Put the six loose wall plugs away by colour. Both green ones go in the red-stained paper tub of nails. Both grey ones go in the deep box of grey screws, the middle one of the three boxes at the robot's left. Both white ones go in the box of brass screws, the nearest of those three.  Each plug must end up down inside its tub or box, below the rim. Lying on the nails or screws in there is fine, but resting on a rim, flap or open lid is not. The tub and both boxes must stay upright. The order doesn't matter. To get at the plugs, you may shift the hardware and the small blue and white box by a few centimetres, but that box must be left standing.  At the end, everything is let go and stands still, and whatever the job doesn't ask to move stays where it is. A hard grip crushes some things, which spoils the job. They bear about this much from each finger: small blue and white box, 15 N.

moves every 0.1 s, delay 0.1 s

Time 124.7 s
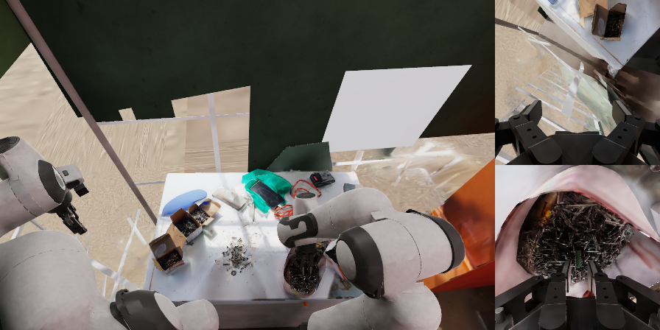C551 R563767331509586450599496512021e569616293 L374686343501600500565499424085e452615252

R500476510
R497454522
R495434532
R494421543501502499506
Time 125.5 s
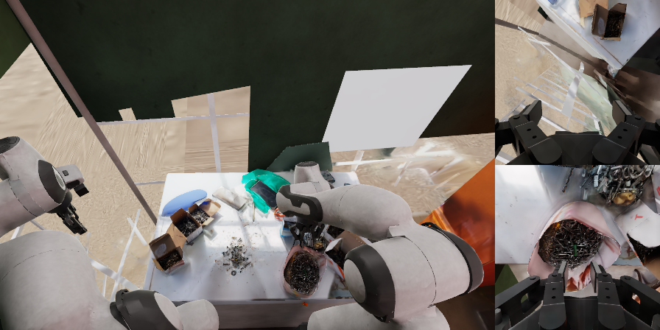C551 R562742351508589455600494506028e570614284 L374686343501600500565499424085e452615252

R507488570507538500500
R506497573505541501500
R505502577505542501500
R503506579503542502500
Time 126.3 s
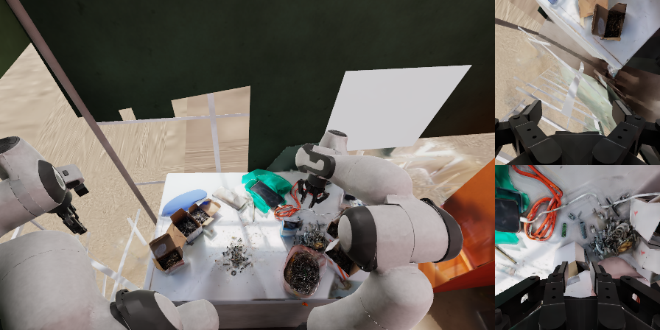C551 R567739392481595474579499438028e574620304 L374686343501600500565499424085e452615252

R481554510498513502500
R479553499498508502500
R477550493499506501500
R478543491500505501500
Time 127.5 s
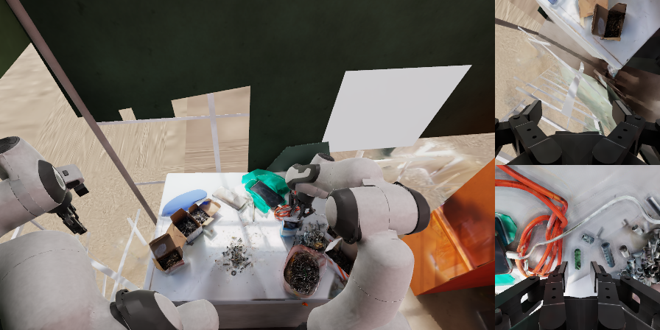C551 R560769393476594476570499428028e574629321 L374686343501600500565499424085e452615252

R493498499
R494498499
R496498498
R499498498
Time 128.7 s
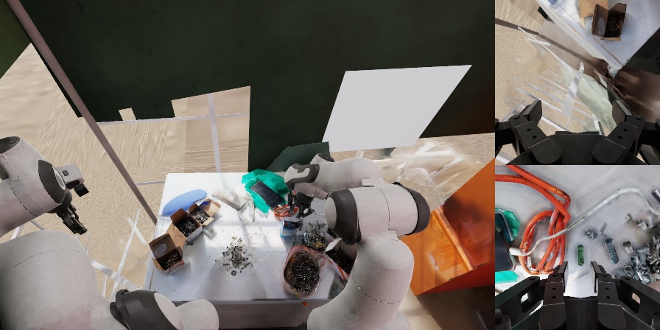C551 R559768393474594477568501427028e573629320 L374686343501600500565499424085e452615252

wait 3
R499504499499498500500
R499508498499496500500
R498511497499495500500
R498515497500494500500
R498516497500494500500
R499518499500495500500
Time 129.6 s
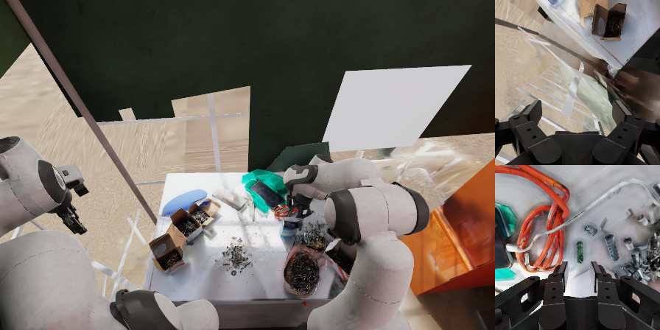C551 R557769391475594476569500428028e573629320 L374686343501600500565499424085e452615252

R499519500500496500500
R500517502501496500500
R499517502501496500500
R498517502501496500500
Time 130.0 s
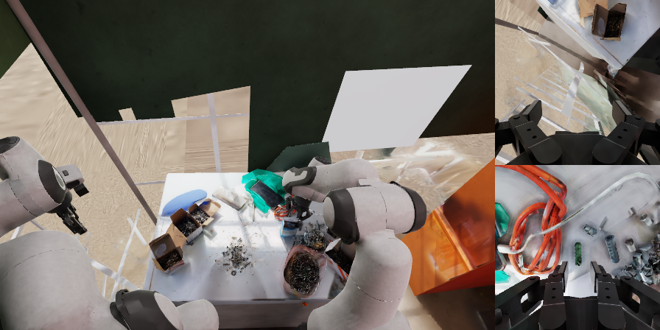C551 R557772390475594475570499428028e572630321 L374686343501600500565499424085e452615252

R498516501501496500500
R498515501501496500500
R499513501501496500500
R499512502501496501500
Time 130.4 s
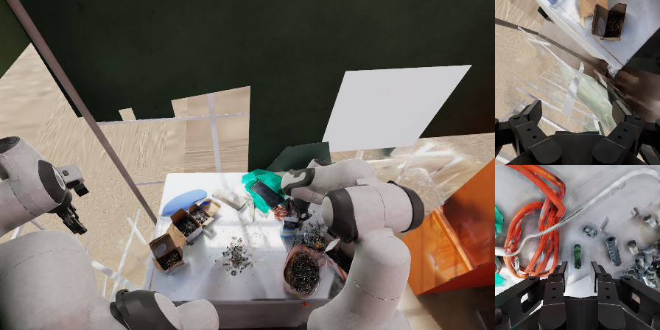C551 R557774389476594475570499429028e572631322 L374686343501600500565499424085e452615252

R499510503501497501500
R499509504501497501500
R499509504501497501500
R499508504501497501500
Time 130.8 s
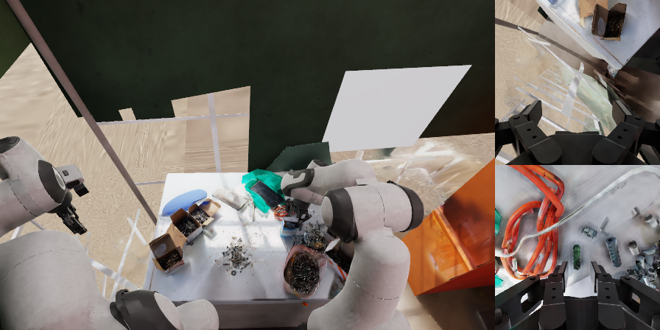C551 R557775389476594475570499429028e572631322 L374686343501600500565499424085e452615252

R500508503
R500506503
R501503504
R501501504
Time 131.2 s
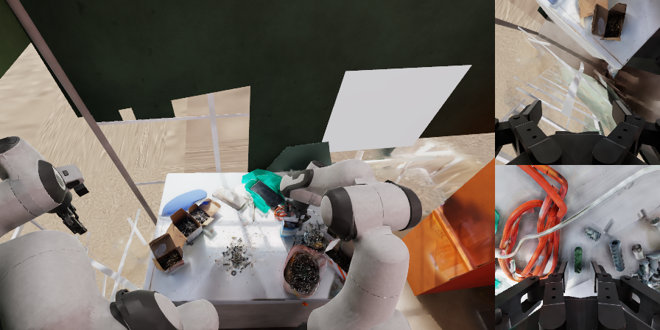C551 R556777389476594475572500431028e572632323 L374686343501600500565499424085e452615252

R501501504
R501501504500500500472
R501501504500500500472
R500501505500500500476
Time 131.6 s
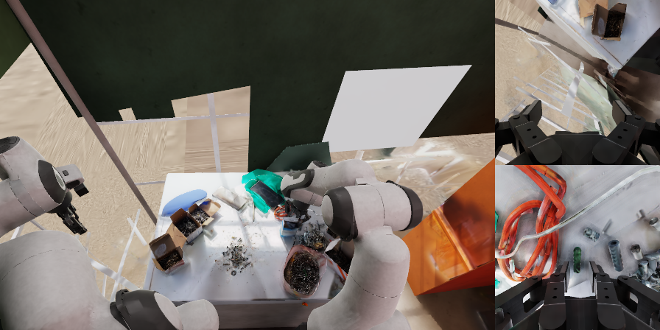C551 R557777389476594475572500430014e572632323 L374686343501600500565499424085e452615252

R498501502500499500486
R497501502500499500492
R498501499499500499491
R499501498499500499491
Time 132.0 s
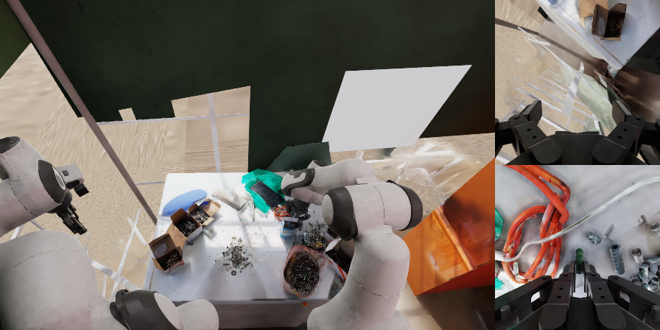C551 R557777390476594476572501431009e573632324 L374686343501600500565499424085e452615252

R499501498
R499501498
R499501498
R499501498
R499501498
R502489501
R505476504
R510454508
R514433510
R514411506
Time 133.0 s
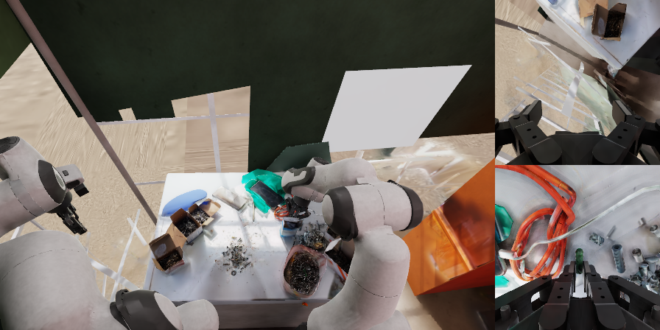C551 R558771393476594475573501432009e573630321 L374686343501600500565499424085e452615252

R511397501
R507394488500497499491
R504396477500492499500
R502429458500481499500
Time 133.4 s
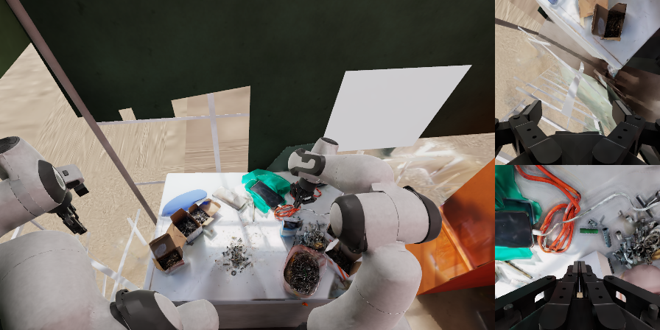C551 R559748396476594474575501433001e573624312 L374686343501600500565499424085e452615252

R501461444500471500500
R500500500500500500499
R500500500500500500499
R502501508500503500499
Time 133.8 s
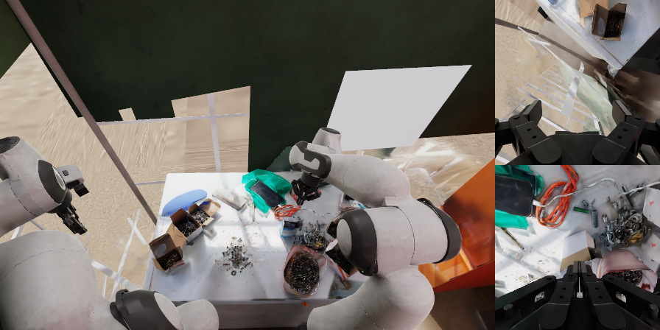C551 R559735390480594472583501445001e573619301 L374686343501600500565499424085e452615252

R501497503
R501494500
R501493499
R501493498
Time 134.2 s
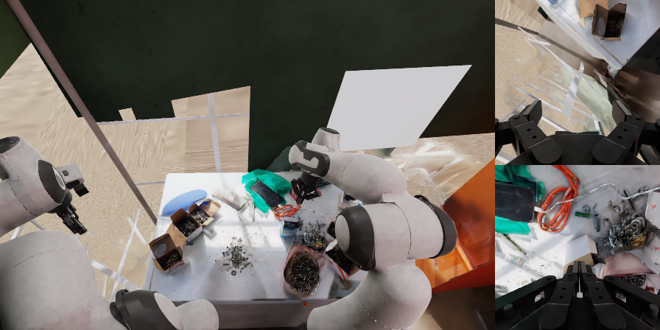C551 R559737392480594472583501444001e573620304 L374686343501600500565499424085e452615252

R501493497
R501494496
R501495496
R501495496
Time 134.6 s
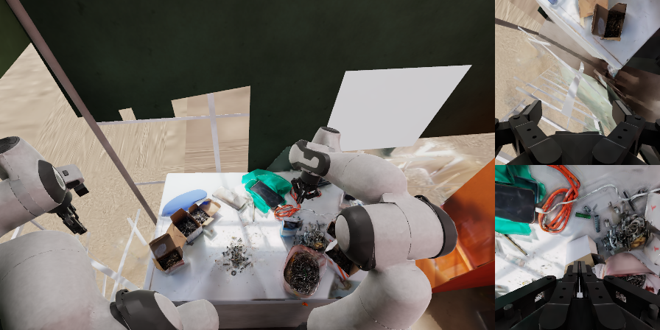C551 R560736392480594472583501444001e573620304 L374686343501600500565499424085e452615252

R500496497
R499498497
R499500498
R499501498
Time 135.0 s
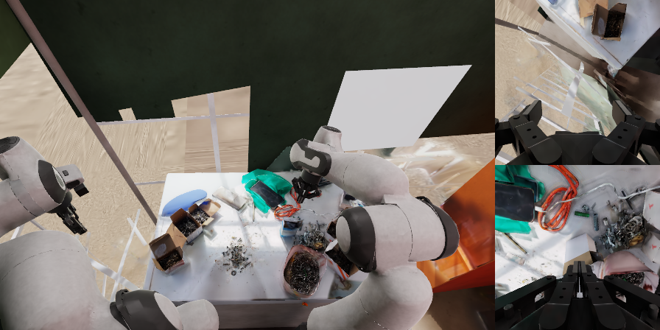C551 R560734392480594472583501444001e573619303 L374686343501600500565499424085e452615252

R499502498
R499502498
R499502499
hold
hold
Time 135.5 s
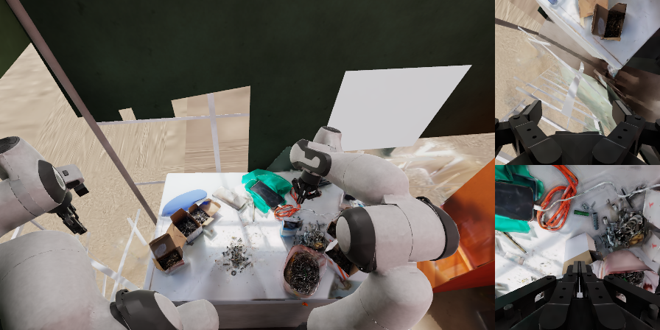C551 R560735391480594472582501443001e573619303 L374686343501600500565499424085e452615252

hold
hold
R500505502503494501520
R500509503505488501520
R500518504509479501517
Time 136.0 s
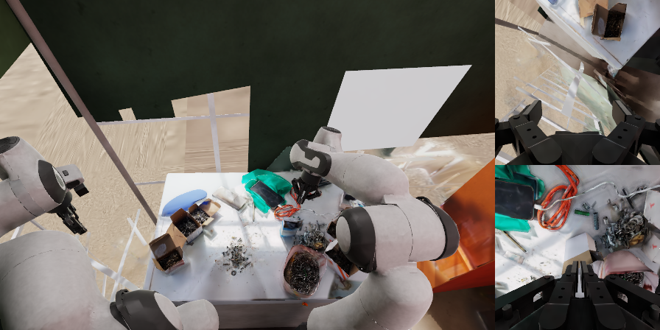C551 R560735391480594472584502446009e573619303 L374686343501600500565499424085e452615252

R500526505511471501508
R501531505512465500500
R502534505512461498500
R502536506512460497500
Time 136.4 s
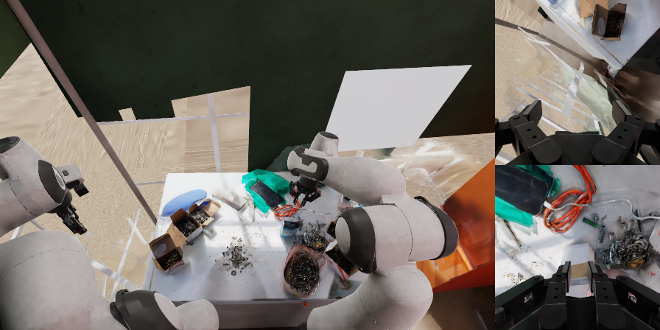C551 R559741392483596477595510471022e573619303 L374686343501600500565499424085e452615252

R502538508511459497500
R501538509510458497500
R501538510509458496500
R501537510508459496500
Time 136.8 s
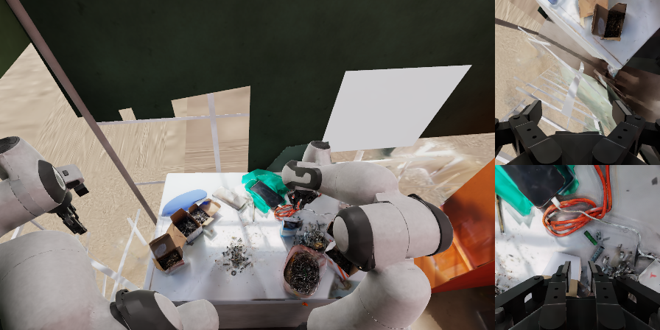C551 R560750393492598484599510511022e572620305 L374686343501600500565499424085e452615252

R500537510507460495500
R500534510506464495500
R499531510505467496500
R499527509504472496500
